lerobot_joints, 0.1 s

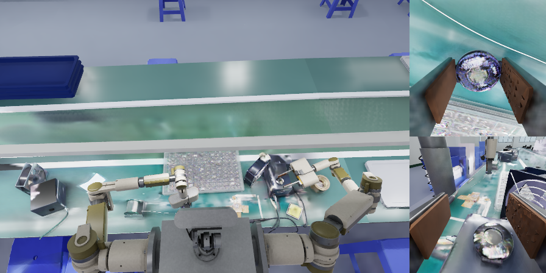R joints -38 36 -43 160 107 -135, 382 -433 148, -28 94 -19, 96 29 0, 57. L joints 27 73 -99 117 -86 -102, 299 100 50, 0 0 -100, -34 94 0, 44. Camera -106 8 1372, 54 -2 -84, -4 -100 0
{"right_j1.pos": -38.3, "right_j2.pos": 35.8, "right_j3.pos": -43.0, "right_j4.pos": 159.9, "right_j5.pos": 106.5, "right_j6.pos": -134.8, "right_grip.pos": 68, "left_j1.pos": 27.4, "left_j2.pos": 73.0, "left_j3.pos": -98.5, "left_j4.pos": 117.2, "left_j5.pos": -86.0, "left_j6.pos": -102.3, "left_grip.pos": 52}

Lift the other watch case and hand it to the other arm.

{"right_j1.pos": -38.3, "right_j2.pos": 35.8, "right_j3.pos": -43.0, "right_j4.pos": 159.9, "right_j5.pos": 106.5, "right_j6.pos": -134.8, "right_grip.pos": 69, "left_j1.pos": 26.4, "left_j2.pos": 76.9, "left_j3.pos": -95.7, "left_j4.pos": 117.2, "left_j5.pos": -84.0, "left_j6.pos": -103.3, "left_grip.pos": 47}
